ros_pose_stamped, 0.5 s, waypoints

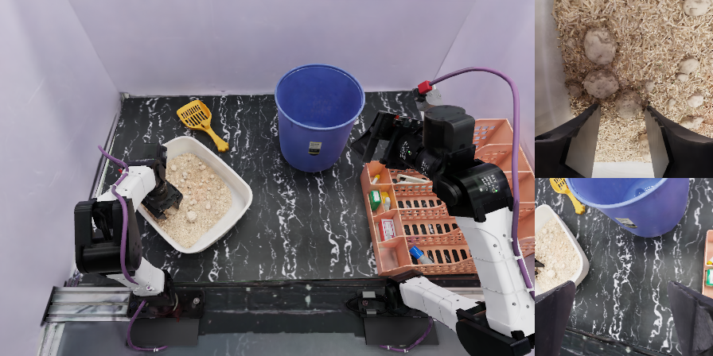R 251 -194 375, 82 31 -48, 13 -92 -38, 86. L 264 329 37, 15 20 -97, 76 -65 -1, 40. Camera -182 27 972, 51 1 -86, 0 -100 -1
right_pose: {position: {x: 0.2505, y: -0.1942, z: 0.3746}, orientation: {x: -0.861, y: 0.036, z: -0.466, w: 0.201}}
right_gripper: {position: 0.0862}
left_pose: {position: {x: 0.2638, y: 0.3289, z: 0.0373}, orientation: {x: -0.901, y: -0.414, z: -0.112, w: 0.060}}
left_gripper: {position: 0.0396}

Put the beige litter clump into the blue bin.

right_pose: {position: {x: 0.2506, y: -0.1942, z: 0.3748}, orientation: {x: -0.861, y: 0.036, z: -0.467, w: 0.201}}
left_pose: {position: {x: 0.2689, y: 0.3271, z: 0.0322}, orientation: {x: -0.900, y: -0.415, z: -0.121, w: 0.056}}
left_gripper: {position: 0.0307}
